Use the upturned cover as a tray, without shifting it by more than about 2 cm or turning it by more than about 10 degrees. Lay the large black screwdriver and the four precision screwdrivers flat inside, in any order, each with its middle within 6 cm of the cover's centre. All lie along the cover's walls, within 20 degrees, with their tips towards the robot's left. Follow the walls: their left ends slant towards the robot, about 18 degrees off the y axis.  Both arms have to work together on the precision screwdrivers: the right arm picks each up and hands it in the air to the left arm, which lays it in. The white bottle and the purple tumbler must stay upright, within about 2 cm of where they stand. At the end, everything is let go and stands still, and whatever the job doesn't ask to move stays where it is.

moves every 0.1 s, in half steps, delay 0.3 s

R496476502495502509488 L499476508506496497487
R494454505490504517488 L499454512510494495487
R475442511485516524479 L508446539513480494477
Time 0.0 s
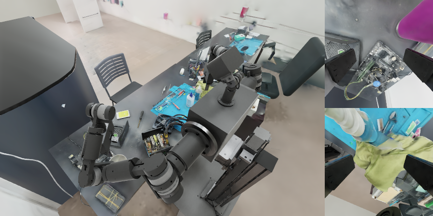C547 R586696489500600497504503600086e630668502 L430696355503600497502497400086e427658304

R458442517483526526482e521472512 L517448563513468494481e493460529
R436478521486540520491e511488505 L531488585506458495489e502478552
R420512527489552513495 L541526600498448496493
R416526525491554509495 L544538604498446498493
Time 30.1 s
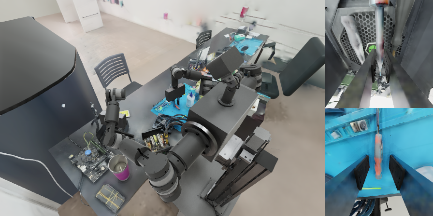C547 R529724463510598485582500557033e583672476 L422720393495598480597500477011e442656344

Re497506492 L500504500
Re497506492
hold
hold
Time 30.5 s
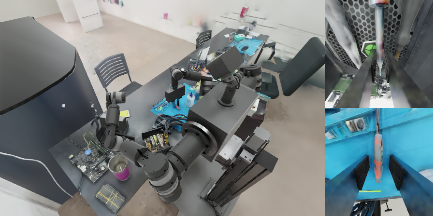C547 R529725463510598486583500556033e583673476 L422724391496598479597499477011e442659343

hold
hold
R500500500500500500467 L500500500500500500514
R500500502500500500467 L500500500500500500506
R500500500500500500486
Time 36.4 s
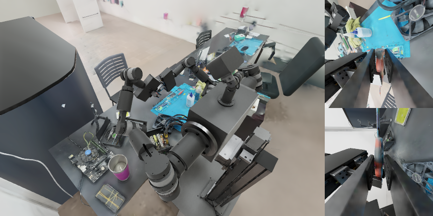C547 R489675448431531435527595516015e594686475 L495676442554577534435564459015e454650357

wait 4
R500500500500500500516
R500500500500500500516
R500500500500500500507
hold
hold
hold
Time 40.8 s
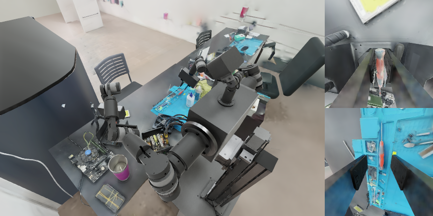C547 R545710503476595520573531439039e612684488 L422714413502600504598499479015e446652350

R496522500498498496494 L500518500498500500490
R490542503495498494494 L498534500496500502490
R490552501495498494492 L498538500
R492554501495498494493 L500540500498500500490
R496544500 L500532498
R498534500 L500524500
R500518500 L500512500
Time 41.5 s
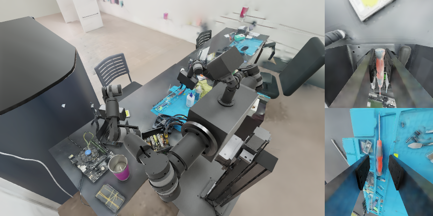C547 R544719503480596517575526439030e613685487 L421720413500600503598500479015e447653350

R500506500
hold
hold
R498506500500500500490 L500500500500500500514
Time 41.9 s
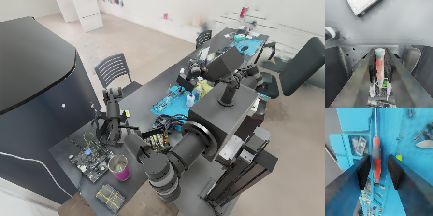C547 R543724503480597516575525439029e614687485 L421724413500600502598500479014e448655350

R496510502500500500490 L500500500500500500507
R502512504
hold
R502498498500500500480 L500474500
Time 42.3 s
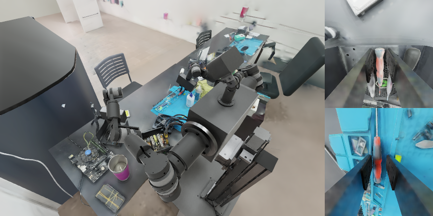C547 R543724503480597516575525439022e614687485 L421724413500600502598500479023e448654350

R500500500500500500480 L500448500
R500500500500500500486 L500418502510500497500
R500500500500500500486 L502398502518498496500
R502474498500500500486 L526396513517486488500
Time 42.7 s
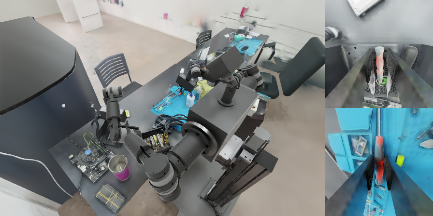C547 R543725503480597516575526439015e614687485 L421721413500600502598500479022e447653350

R504450496 L553400528514476478500
R492426485490508499490 L581416543509466473504
R483410470480516498490 L598434550506460467500
R465426456468524500490 L604440553504460465506
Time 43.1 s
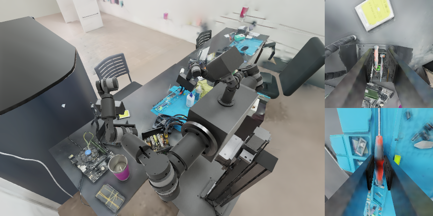C547 R544722503481597516575525439015e612686486 L425700415506599513599495486022e445649348

R454452445458530499490 L602438553504458465500
R449462441453532497490 L602436553504458465505
R450462443455534497490 L602438551504460465500
R449462441455534497490 L602438553506458465505e517514512
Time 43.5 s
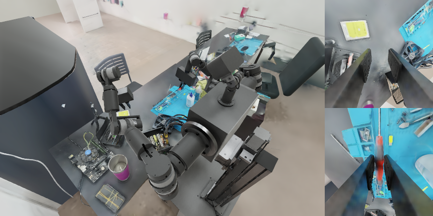C547 R539707496483599500565511425015e599677487 L445685426525594522594472516029e450644354

R451464443455534497490 L600440551506458467500e513518507
R449462441456534499490 L592450546505464469500
R450464443455534497490 L583458543503468474500
R450462443455534497490 L562486537502480482500
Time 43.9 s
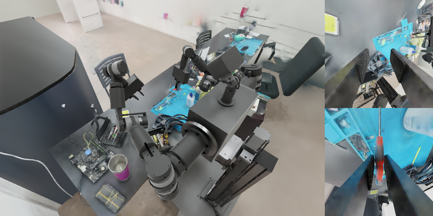C547 R529699483482594471542481411015e589671484 L467671437539585536573448544036e456646358

R450462443456534499490 L543514529501492492500e493512495
R450464445456534499490 L520516514e474500485
R450462445455534497490e503518492 L502504502
R450464443453534497490e509528491 L498500500
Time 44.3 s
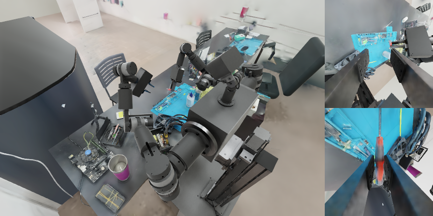C547 R518691471473581448518451415015e584669481 L483666446544577546554436555037e460650361

R452464445456534499490
R452464445456534499490 Le479490488
R450466447455532497490 Le476486486
R454468451460530498490e519546470
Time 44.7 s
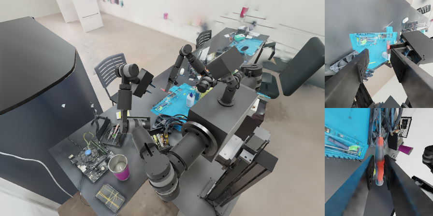C547 R507683459458561433496425434015e584673478 L484667447544577546553436556037e457650359

R461470454464528498490e525544475
R472480467472522499490
R477486476480516500490
R489494487490508499490 Le483490490
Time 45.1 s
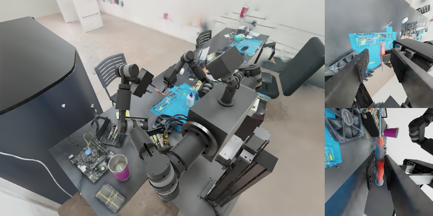C547 R496676448442539429482408464015e585683470 L484667447544577546553436555037e455649358

Re509500511 Le485490492
Re507498513
hold
hold
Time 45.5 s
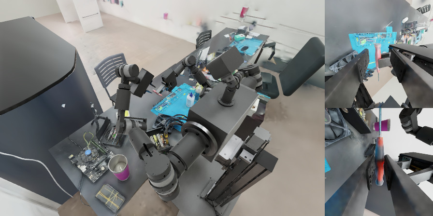C547 R493673444435531430478405478015e588688466 L484667447544577546553436555037e454648357

hold
hold
hold
hold
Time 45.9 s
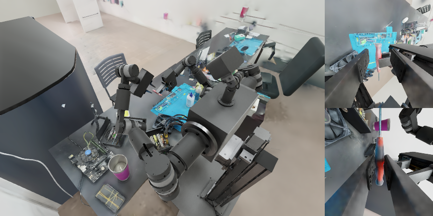C547 R493673444435531431478405478015e589688467 L484667447544577546553436555037e453648357

L509518509
L516536518
L518538520500500500492
L518532518500500500492
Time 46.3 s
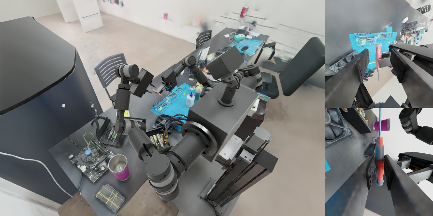C547 R493673444435531431478405478015e589688467 L484667447544577546553436555037e453648357

L511518509500500500468e498502498
L502506502500500500470e491496495
L498502500500500500486
L500500500500500500487
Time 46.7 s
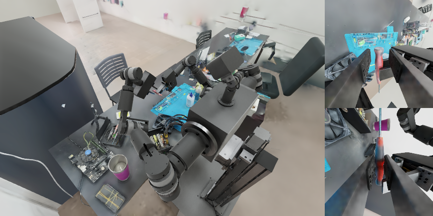C547 R493673444435531431478405478015e589688467 L488674451544577546553436556023e455651358

L500500500500500500487
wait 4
R500500500500500500516
R500500500500500500516
R500500500500500500507
hold
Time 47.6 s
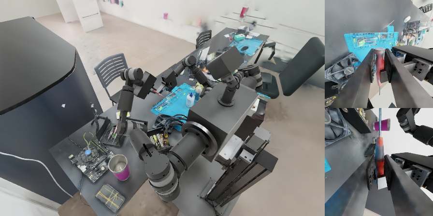C547 R493673444435531431478405478019e589688467 L488675451544577546553436555015e455650358

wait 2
R512494515
R525488527
R539482540500500500505 L479506490499508508490
R548476551500500500505e534488551 L455514479498514516490
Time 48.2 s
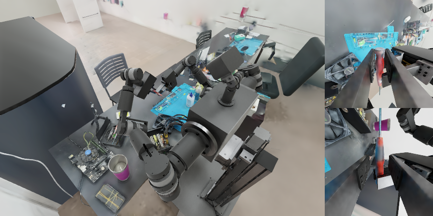C547 R493673445435531431478405478031e589688468 L488675451544577546553436555015e454650357

R548476553500500500517e536486554 L432520467497522525490
R546478553500500500515 L415524459495528531490
R537482542500500500514 L402528452494530535490
R528488531500500500510 L394530449494534537490
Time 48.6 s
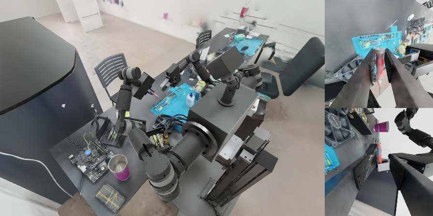C547 R501669453435531430478405478040e593686475 L481677448541581543563441551015e453647357

R514494515 L392530449494534537490
R504498504 L394530449494532539490
L392532449492534539490
L390532448492534539490
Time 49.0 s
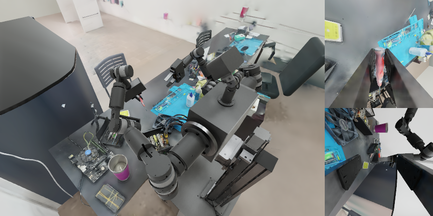C547 R508666461435530430479405478060e597684481 L461683438528591531586463534015e448641354

L390532448494534539490e477524474
L390532448494534539490e476536468
L394540449492532537490
L396546451492532537490
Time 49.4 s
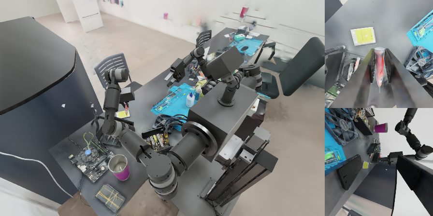C547 R508665462435530430479405478060e597684481 L437690427505597522599492510015e443639349

L430566465489522525490
L461584478486510516490e510552501
L485570492489504507490e520548514
L500556498492502503490
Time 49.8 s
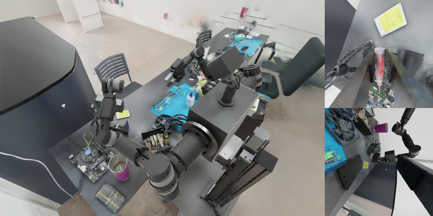C547 R508665462435530430479405478060e597684481 L415699417484597517597519485015e438647342

L502528500
L500506500
hold
hold
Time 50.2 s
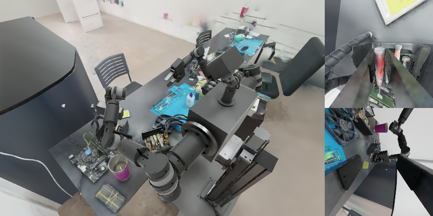C547 R508665462435530430479405478060e597684481 L412712415479597511595523481015e440654343

L496516500498498500490
L492532499494498501490
L494538499
L496540500496500500490
L498532500e515520510
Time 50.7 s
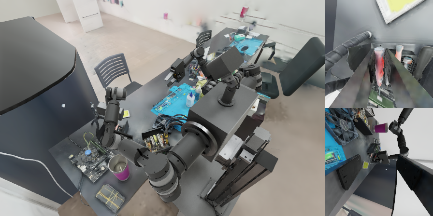C547 R508665462435530430479405478060e597684481 L411715415479597510595523481015e441655343

L500524502e513522505
L502512500
hold
L500500500500500500514
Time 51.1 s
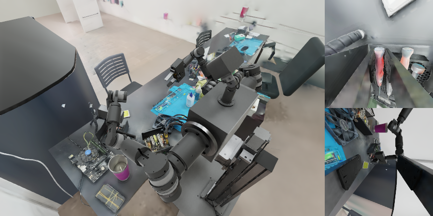C547 R508665462435530430479405478060e597684481 L410722415478597507595523480015e443657345

L500502500500500500507
hold
hold
hold
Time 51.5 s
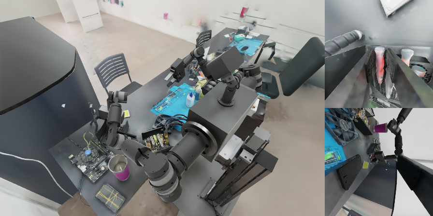C547 R508665462435530430479405478060e597684481 L411723415478597507595523480023e444658346

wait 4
L500474500
L500446500502500500500
L500414502514500496500
L500396500521500494500
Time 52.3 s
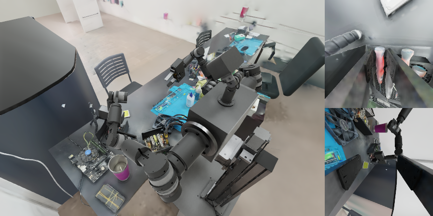C547 R508665462435530430479405478060e597684481 L411723415478597507595523480022e444658345

L517408474510500481532
L539428451499502470532
L537448454495504472533e496482498
L530468462493504477521e503488506
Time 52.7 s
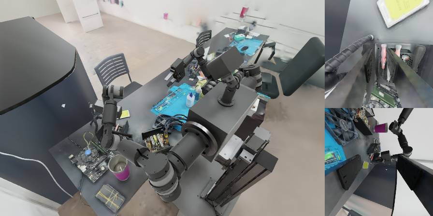C547 R508665462435530430479405478060e597684481 L412705414483597516596520482032e440654342

L518484480496502486506
L504494498
hold
hold
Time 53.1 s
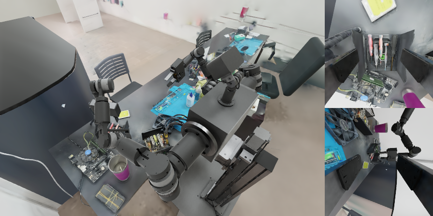C547 R508665462435530430479405478060e597684481 L418695405502599512598501480075e438650340

hold
hold
hold
hold
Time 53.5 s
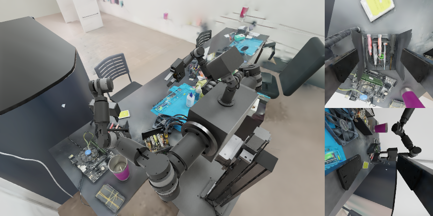C547 R508665462435530430479405478060e597684481 L419695405502599512598500479075e438650340

hold
hold
hold
hold
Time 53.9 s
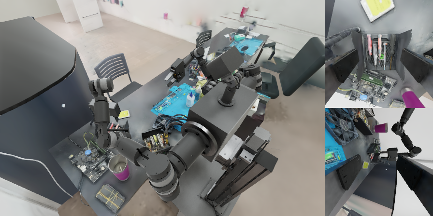C547 R508665462435530430479405478060e597684481 L419695405502599512598500479075e438650340

hold
hold
hold
hold
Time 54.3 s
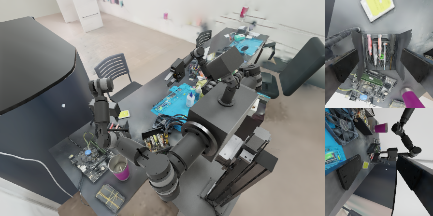C547 R508665462435530430479405478060e597684481 L419695405502599512598500479075e438650340

done
